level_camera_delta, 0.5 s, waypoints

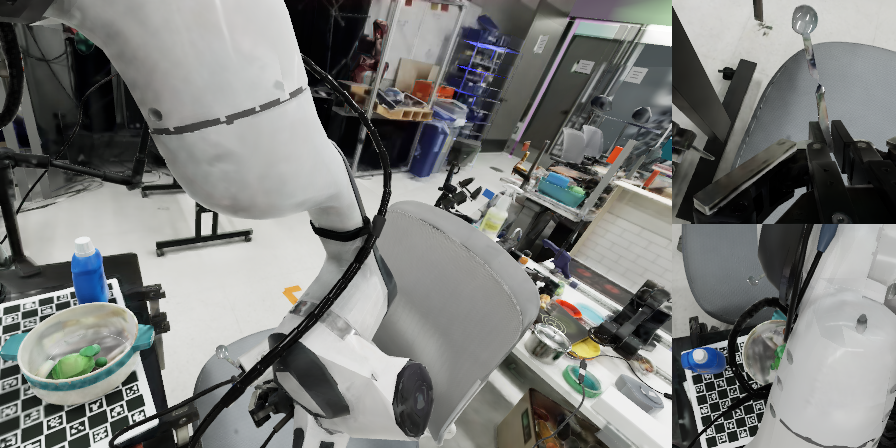R -5 549 354, -45 76 46, 65 -7 76, 13. Camera 657, 11 49 87, 98 -22 0

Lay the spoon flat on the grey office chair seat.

R504625496499518510487
